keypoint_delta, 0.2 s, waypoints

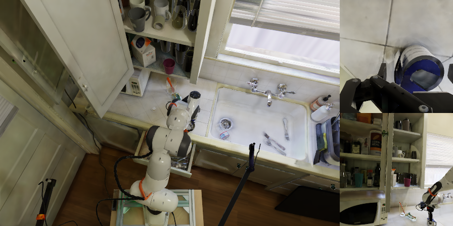R 158 1476 710, 0 100 0, 78 0 63, 88. Camera 1507, 0 89 46, 100 0 0

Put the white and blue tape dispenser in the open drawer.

R499497497500500500500501500
